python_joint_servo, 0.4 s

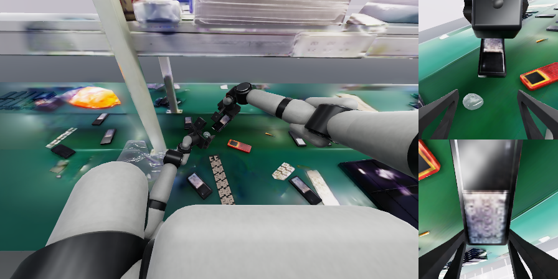R joints -56 12 -52 -65 -54 -2 -72, 668 -51 128, 36 -13 -92, 69 71 17, 52. L joints 16 19 -7 -124 -7 18 -34, 566 65 99, 74 -63 -25, -67 -72 -18, 80. Torso joints 600. Base. Camera 65 59 566, 69 0 -72, 0 -100 1
right.servo_j([-0.978, 0.202, -0.908, -1.133, -0.941, -0.036, -1.255])
right.gripper.move(0.052)
left.servo_j([0.278, 0.330, -0.124, -2.158, -0.114, 0.313, -0.599])
left.gripper.move(0.080)
torso.move(0.600)
base.move(0.000, 0.000, 0.000)

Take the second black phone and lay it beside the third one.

right.servo_j([-0.978, 0.223, -0.942, -1.212, -0.927, 0.023, -1.264])
right.gripper.move(0.033)
left.servo_j([0.250, 0.316, -0.159, -2.116, -0.125, 0.303, -0.598])
left.gripper.move(0.082)
